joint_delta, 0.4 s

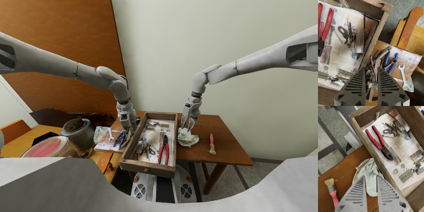R joints 33 -42 -136 -96 24 10 61, 226 -157 121, -9 13 -99, 67 74 4, 35. L joints -38 52 138 -113 10 -19 -58, 227 225 119, 15 5 -99, -22 98 2, 38. Base. Camera -239 22 582, 86 1 -51, 0 -100 -1

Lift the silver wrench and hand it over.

R465557542547573459508501 L487545538543526477516499 B500500500
